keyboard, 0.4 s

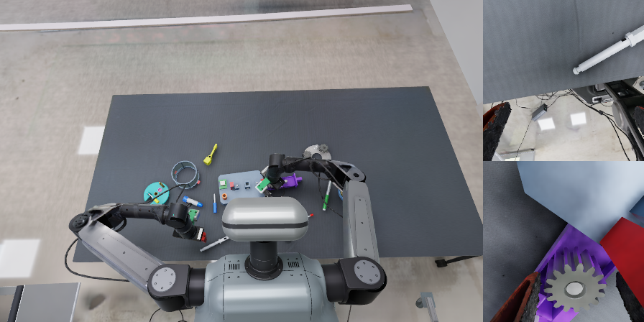R 113 1159 395, -2 100 0, -67 -2 74, 51. L -214 1062 131, 6 98 -18, 98 -9 -17, 92. Camera 1189, -2 92 40, 100 2 0

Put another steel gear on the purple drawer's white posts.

R> r9 w1
